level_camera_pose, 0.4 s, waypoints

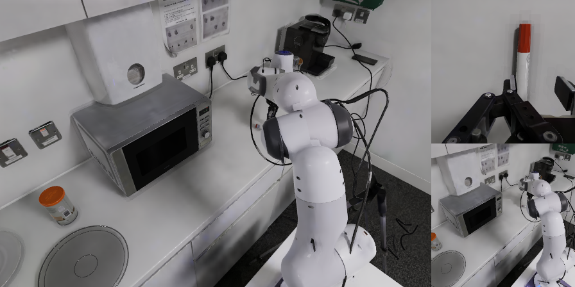R 253 797 961, -1 100 -2, -37 -2 -93, 51. Camera 856, 0 70 72, 100 1 0
R563699490499600498463498407051

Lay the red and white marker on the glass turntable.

R564709492500600500463500407051
